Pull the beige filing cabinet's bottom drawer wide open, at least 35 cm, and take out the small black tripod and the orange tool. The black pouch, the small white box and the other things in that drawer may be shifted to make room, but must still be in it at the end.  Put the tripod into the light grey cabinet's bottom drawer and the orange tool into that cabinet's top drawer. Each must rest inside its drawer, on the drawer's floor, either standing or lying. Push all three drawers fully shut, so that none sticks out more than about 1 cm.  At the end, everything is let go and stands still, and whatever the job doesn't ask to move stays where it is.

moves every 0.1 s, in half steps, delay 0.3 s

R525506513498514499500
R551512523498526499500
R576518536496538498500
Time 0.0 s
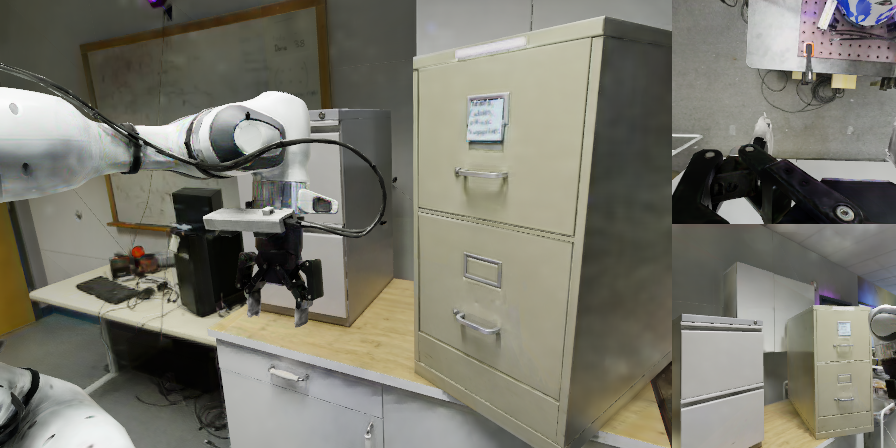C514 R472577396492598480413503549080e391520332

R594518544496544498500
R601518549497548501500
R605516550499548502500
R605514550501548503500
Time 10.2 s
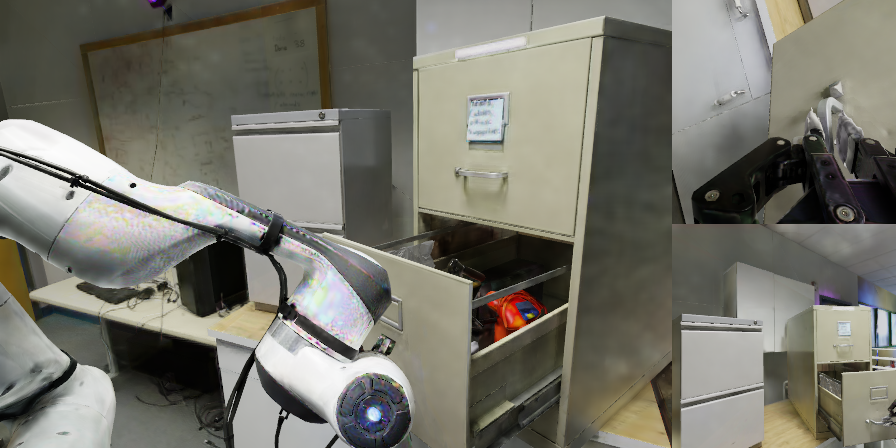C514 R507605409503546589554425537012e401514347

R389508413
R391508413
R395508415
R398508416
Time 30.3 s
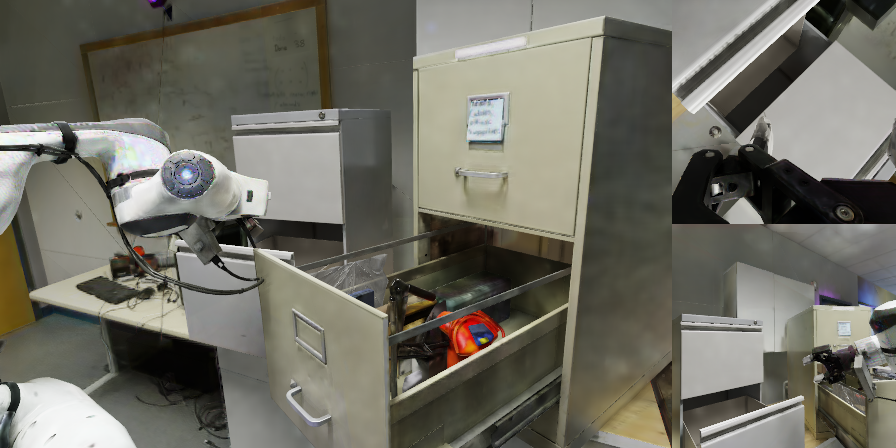C514 R447544473499535594438427527080e374531323

R568500424473506493484
R568502424472506495487
R570502425468504498495
R571502428468502500500e512476533
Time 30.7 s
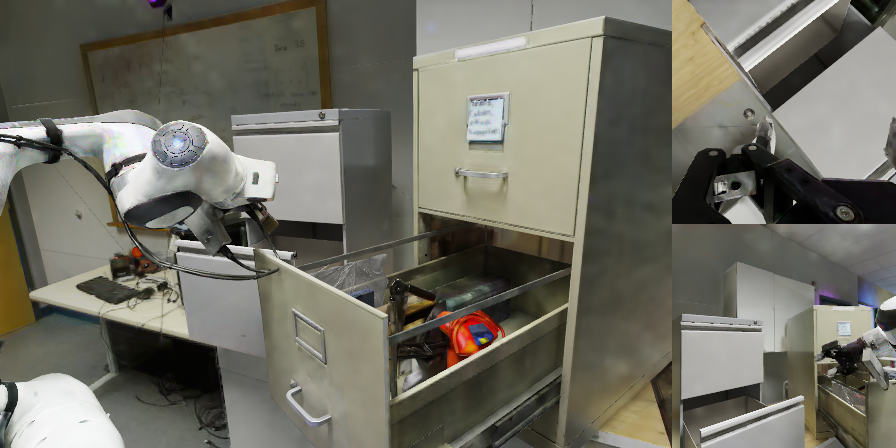C514 R459542463512546588435437542069e367533327

R572502430467500501500e525468534
R573502433464498502500
R576502432464496504500
R575502434461496505500
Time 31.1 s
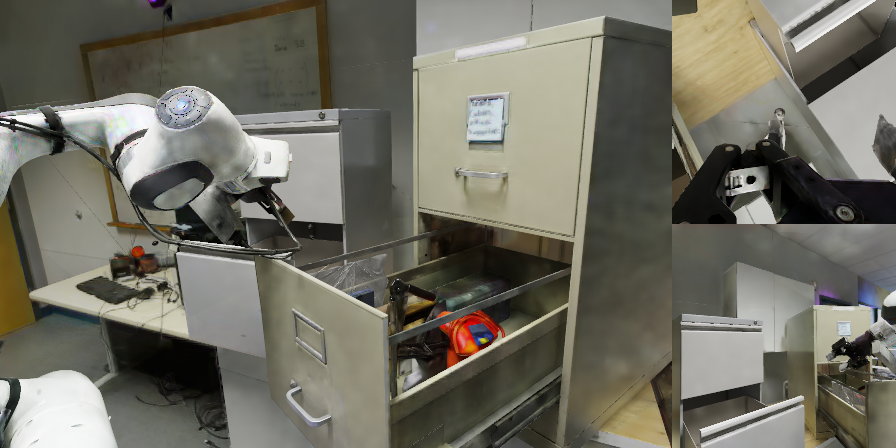C514 R469541454518556581434446552064e365531331

R578502433460494507500
R579500431458492508500
R576500432459492509500
R576500432458490508500
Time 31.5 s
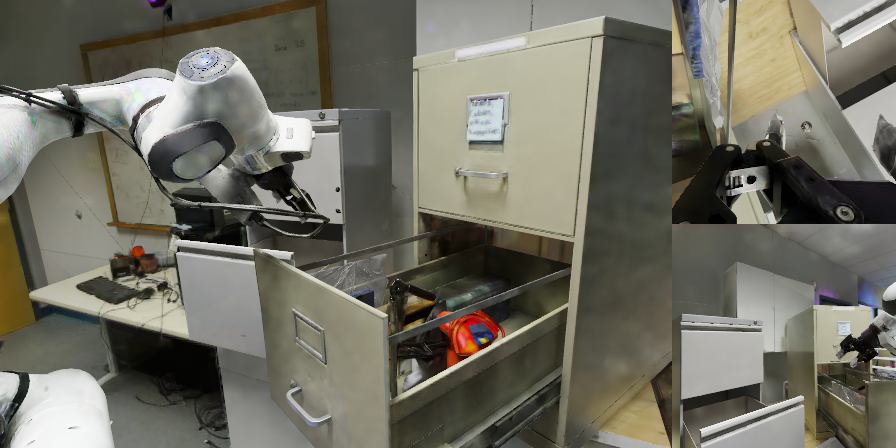C514 R480539445520568570433457560064e370526336

R577500430458490508500
R578502428455488509500
R578504426455486509500
R580508427455486509500
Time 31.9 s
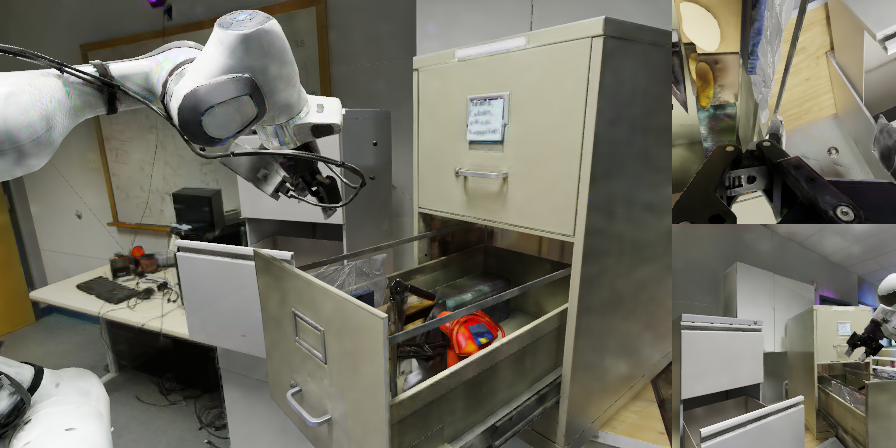C514 R492538435518582554433470568064e380520344

R581510425455486509500
R580522427457486510500
R578530428459486511500
R569534433460488512500
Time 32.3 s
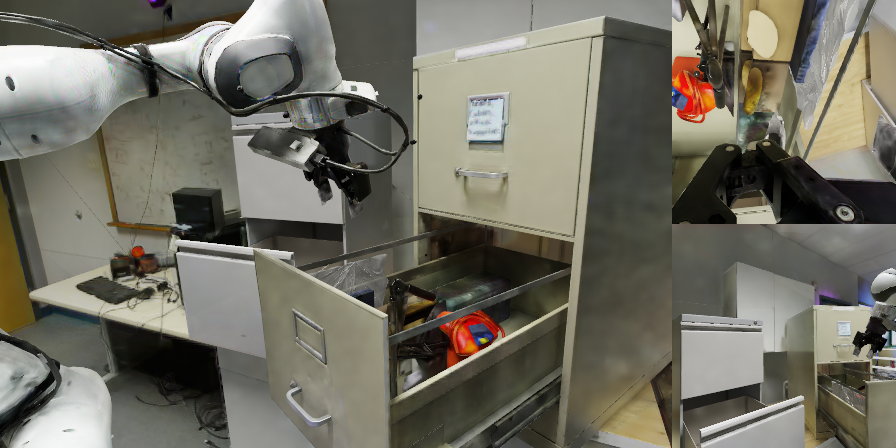C514 R504538427516592537431484571064e392515351

R549528445469490511500
R533532457476490510500
R518534466484492508500
R509538469486492507500
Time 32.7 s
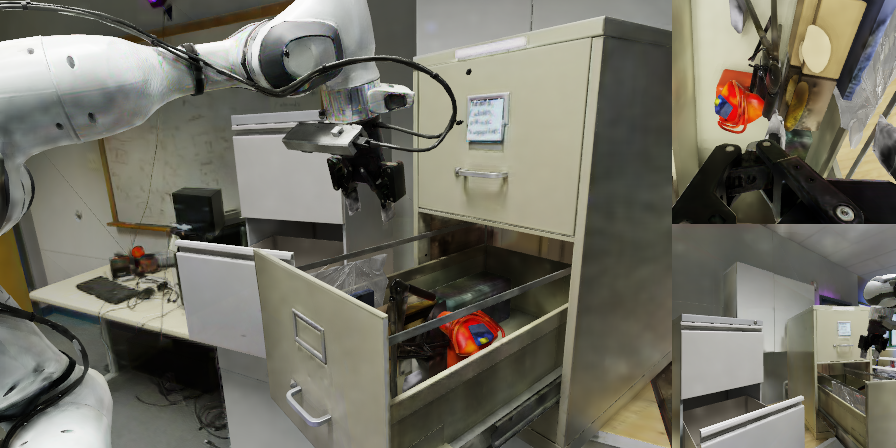C514 R516542420513597520429495570064e403513357

R502536468489492506500
R500534470491494507500
R499532471491494505500
R498532473491494505500
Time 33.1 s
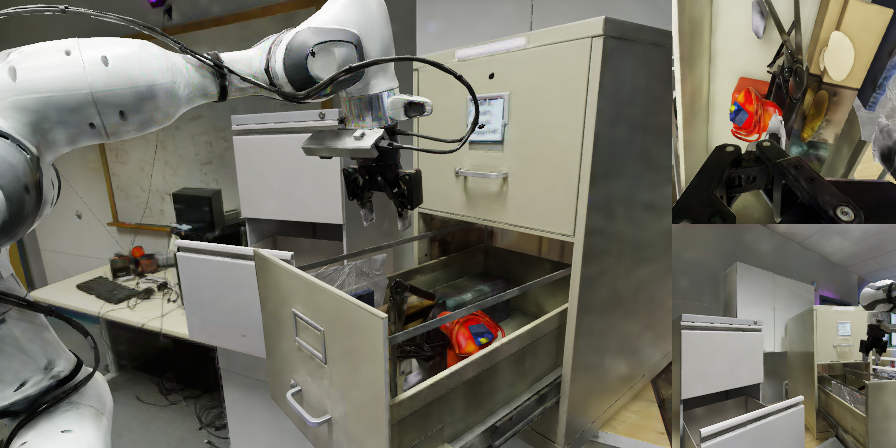C514 R520546418512598515428498570064e407513359

R498534473491494505500
R497534475493494506500
R497532475494494504500
R495528476494494504500
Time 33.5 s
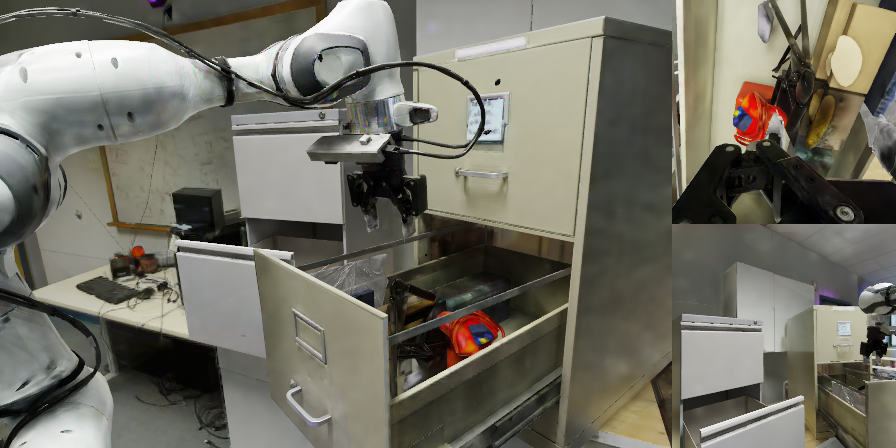C514 R521548417511599513428499570064e409513360

R495522476495494502500
R492518477497494503500
R491516479497494503500
R491516479497494503500
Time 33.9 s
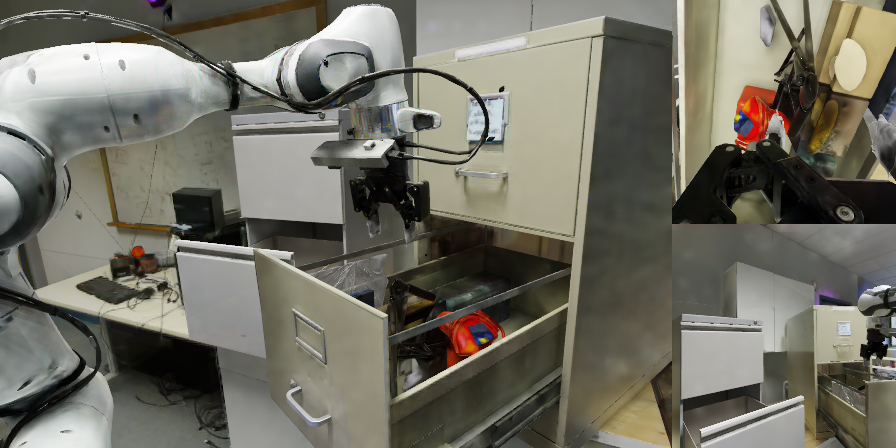C514 R522550417510599512428499569064e410513360

R491516479497494503500
R493514480
R492510484
R491504490
R492500494
